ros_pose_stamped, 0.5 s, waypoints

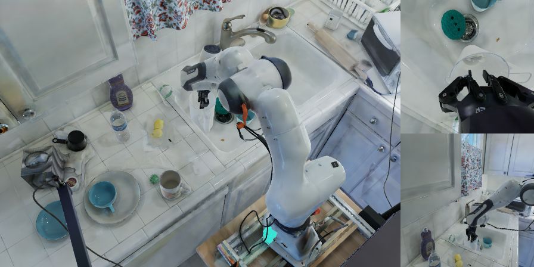R 653 -129 173, 6 12 -99, -89 45 0, 38. Camera -115 473 1461, 42 -33 -85, -61 -79 0
pose: {position: {x: 0.6531, y: -0.1287, z: 0.1727}, orientation: {x: -0.524, y: 0.849, z: 0.034, w: 0.056}}
gripper: {position: 0.0380}

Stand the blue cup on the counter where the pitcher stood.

pose: {position: {x: 0.6268, y: -0.1539, z: 0.2537}, orientation: {x: -0.444, y: 0.895, z: 0.008, w: 0.047}}
gripper: {position: 0.0385}
